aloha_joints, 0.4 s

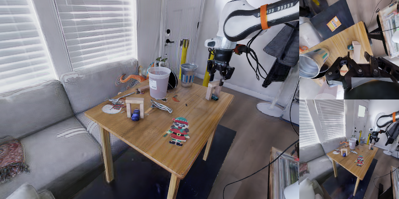R joints -25 -10 2 -122 0 112 -83, 459 -196 94, -1 1 -100, -87 49 1, 60. Camera 339 587 433, 47 -71 -53, -83 -56 1
[-0.435, -0.167, 0.033, -2.137, 0.001, 1.957, -1.446, 0.68]

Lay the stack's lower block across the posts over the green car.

[-0.435, -0.195, 0.033, -1.980, 0.005, 1.777, -1.447, 0.69]
